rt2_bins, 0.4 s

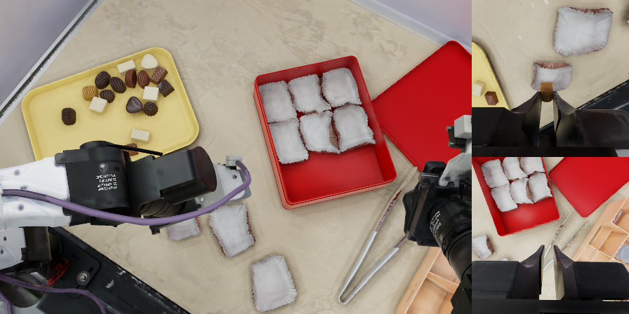R 361 -157 206, 61 32 -72, 46 -89 0, 13. L 184 137 79, 24 -20 -95, -66 -75 -1, 19. Camera 153 -2 751, 22 14 -96, 53 -85 0

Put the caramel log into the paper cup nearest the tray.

0 128 128 128 128 128 128 216 128 128 128 128 128 128 214
